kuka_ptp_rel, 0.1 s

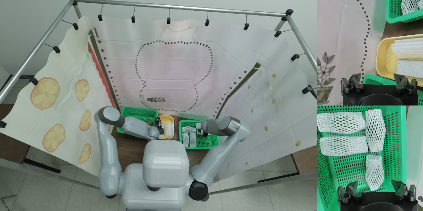R joints -108 -60 23 105 64 -15 -11, 473 -418 153, 26 -19 -95, 96 -7 28, 82. L joints -49 -78 105 -112 -88 38 -41, 513 -23 214, 69 -20 -70, -72 -7 -69, 80. Camera -86 -4 1468, 52 0 -85, 3 -100 2

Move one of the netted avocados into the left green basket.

R: PTP_REL {A1 -1.01, A2 0.06, A3 0.28, A4 -0.75, A5 0.04, A6 0.10, A7 0.26}
R: GRIP(81.4)
L: PTP_REL {A1 -0.03, A2 0.01, A3 0.05, A4 0.00, A5 0.04, A6 -0.04, A7 0.09}
L: GRIP(78.9)
